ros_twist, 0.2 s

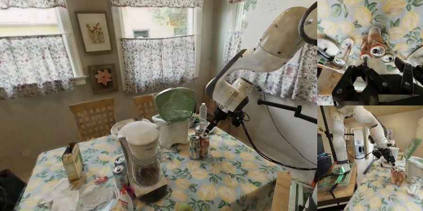R 490 -221 209, 47 3 -88, -7 100 -1, 74. Camera 171 552 702, 63 -68 -38, -75 -66 -6

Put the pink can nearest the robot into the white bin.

twist: {linear: {x: 0.000, y: 0.000, z: -0.002}, angular: {x: 0.00, y: 0.00, z: 0.00}}
gripper: {position: 0.074}
